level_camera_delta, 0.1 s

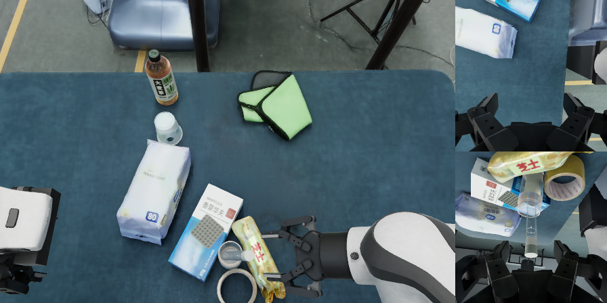R 75 662 64, -81 58 5, 2 12 -99, 60. L -299 558 70, 0 100 -3, 0 -3 -100, 85. Camera 875, -1 92 38, 100 1 0

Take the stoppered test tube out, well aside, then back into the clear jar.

R479522504500500500501
